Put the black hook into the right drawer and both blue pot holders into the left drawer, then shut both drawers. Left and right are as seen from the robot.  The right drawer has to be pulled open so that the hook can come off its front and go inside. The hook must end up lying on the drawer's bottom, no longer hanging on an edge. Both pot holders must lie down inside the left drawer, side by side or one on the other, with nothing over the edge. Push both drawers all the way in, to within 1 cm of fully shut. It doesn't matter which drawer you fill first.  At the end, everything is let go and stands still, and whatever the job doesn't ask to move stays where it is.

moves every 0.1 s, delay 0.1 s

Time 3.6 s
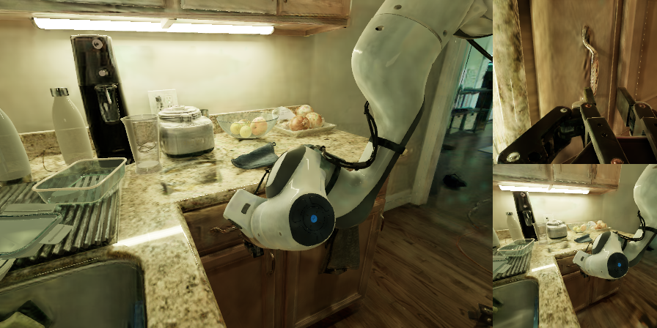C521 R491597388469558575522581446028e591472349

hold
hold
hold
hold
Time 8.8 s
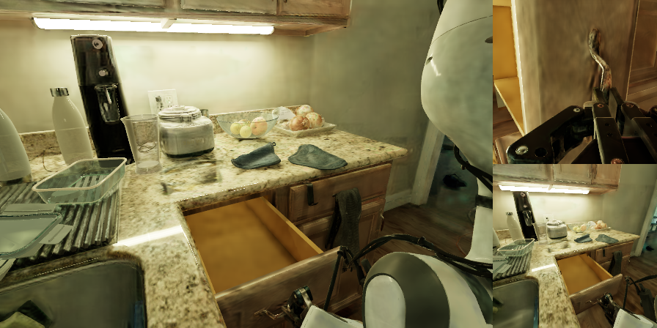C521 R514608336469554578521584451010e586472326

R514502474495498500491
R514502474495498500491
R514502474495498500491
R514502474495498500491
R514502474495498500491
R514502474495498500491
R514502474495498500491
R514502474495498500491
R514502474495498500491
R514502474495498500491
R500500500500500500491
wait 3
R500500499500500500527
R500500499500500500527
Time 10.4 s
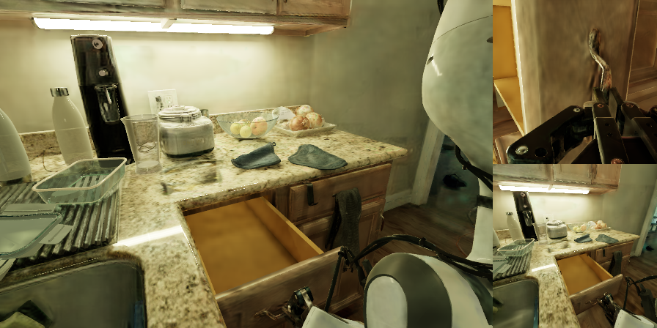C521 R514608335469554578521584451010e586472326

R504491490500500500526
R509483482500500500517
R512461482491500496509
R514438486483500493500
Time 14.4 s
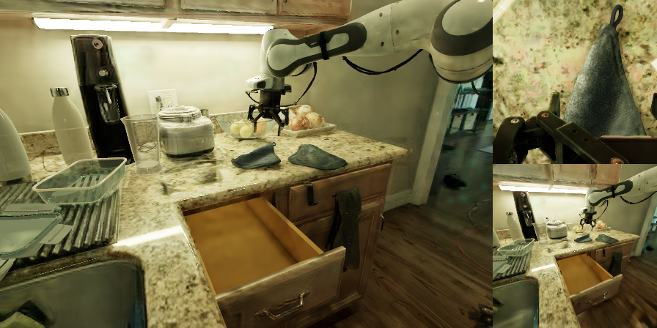C521 R518558475492599508594510467088e610489387

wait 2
R502512501499501498500
R504524502498503497500
R503533504498503497500
R500537506499502498500
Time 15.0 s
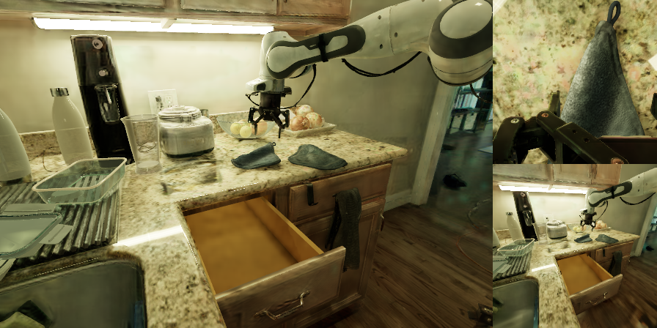C521 R519562474494600505594508466088e610491387

R498535506
R498530506
R498522507
R497516508503501500500
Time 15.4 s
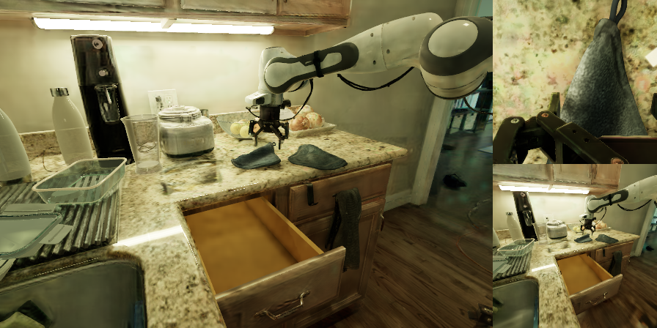C521 R519573474495600503594505465088e608498388

R497512509504501501500
R496512509504500501500
R497512509503500501500e498509500
R498514508503500500500
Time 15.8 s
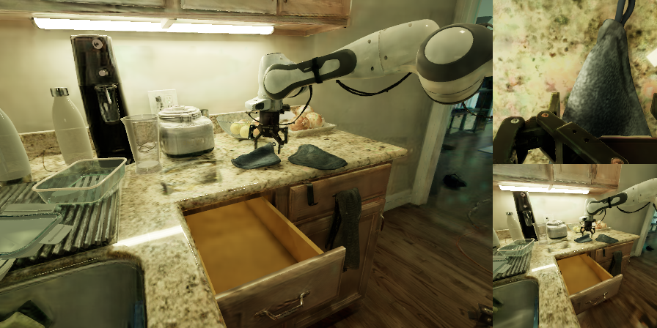C521 R519577474495600503593505465088e607501388

R497510508503500500500
R497506507503500501500
R497504507503500501460e499503500
R498504506503500501460
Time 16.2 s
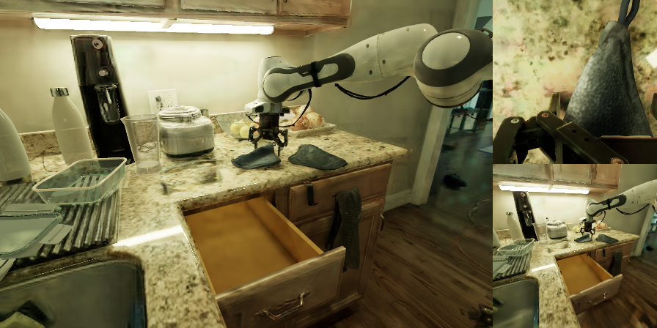C521 R519578475496600503593505465087e606503388

R498505506503500501460
R498508505502500501460
R499509504502500500460
R499509504502500500460
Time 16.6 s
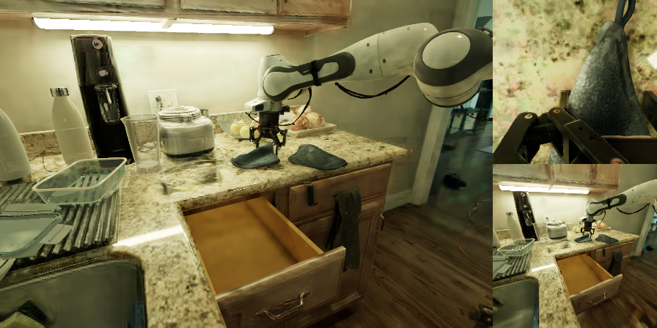C521 R518577475495600504593506465074e606502387

R499509504502500500460
R499509504
R499509504
R499509504
R499509504
R499509504
R499509504
R499509504
R499509504
R499509504
R499509504
R499509504
R499509504
R499509504
R499509504
R499509504
R499509504
R499509504
R499496502
R500483501
R501466493
R502450484
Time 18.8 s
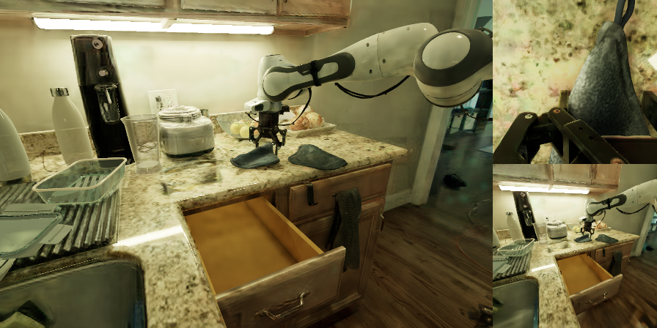C521 R518577476495600505593507465073e606501387

R504443466500504499490
R506442450499509499490
R509458430498518498490
R512473416498526497490
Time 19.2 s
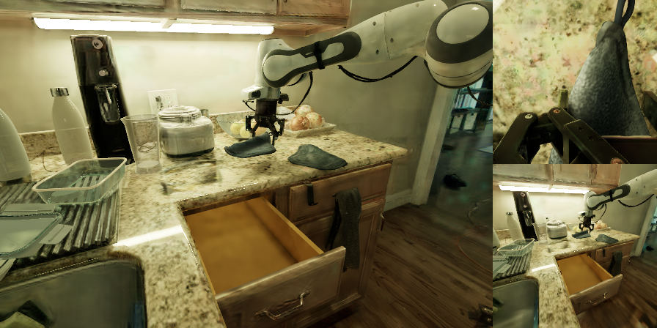C521 R514564469493600506592509462073e609489385

R516487406498531496490
R519494402498533496490
R520496402499534496490
R521495404499534496490
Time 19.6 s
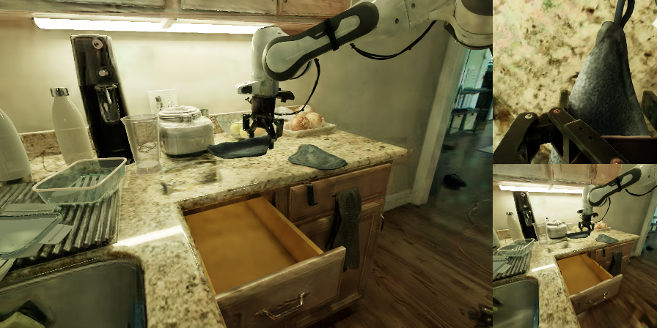C521 R511561445495600504578506437073e613471378

R519493406500535496490
R518492408501535496490
R517492410501535497490
R516492411501535497490
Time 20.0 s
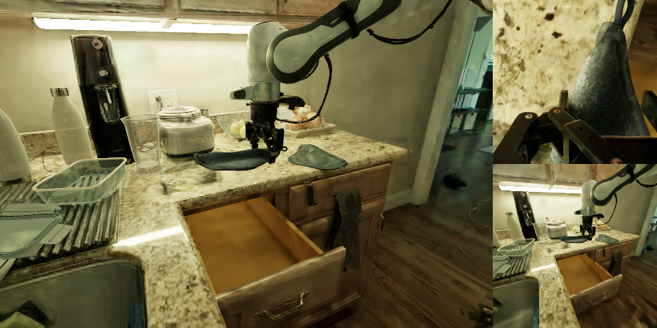C521 R510562417499600501553502415073e614459368

R515492413501535497490
R514492415502535498490
R513493416502535498490
R512494416502535498490
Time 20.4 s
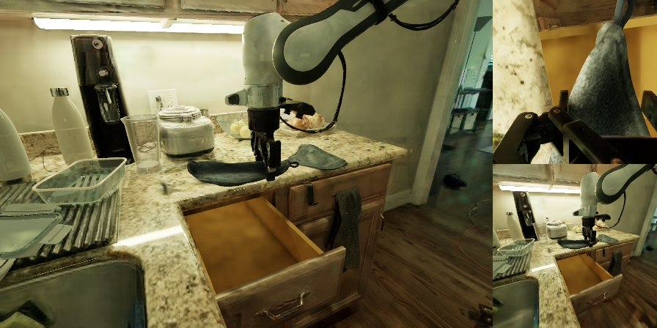C521 R509562390501600499522499402073e614452358

R512501426502531498490
R512509437502527498490
R512519462502518499490
R512527482502511500490
